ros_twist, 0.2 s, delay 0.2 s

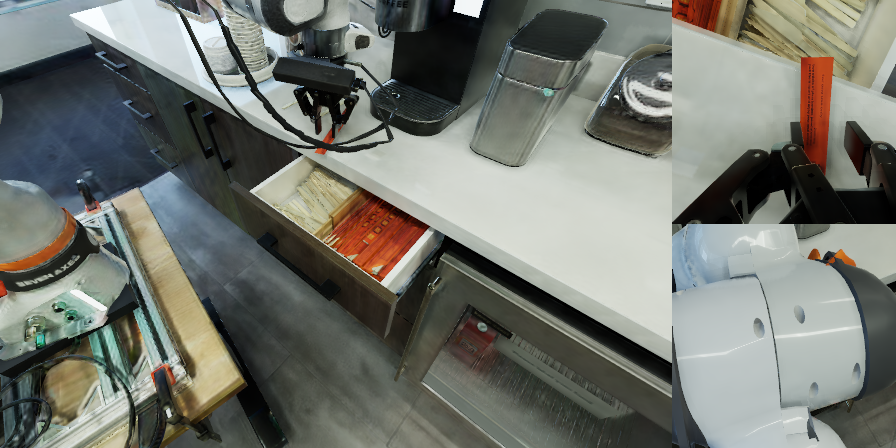R 548 -6 28, -2 0 -100, -52 85 1, 36. Camera 190 -531 451, 38 53 -76, 80 -60 -2

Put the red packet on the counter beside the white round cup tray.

twist: {linear: {x: 0.001, y: 0.000, z: -0.015}, angular: {x: 0.00, y: 0.00, z: 0.00}}
gripper: {position: 0.036}
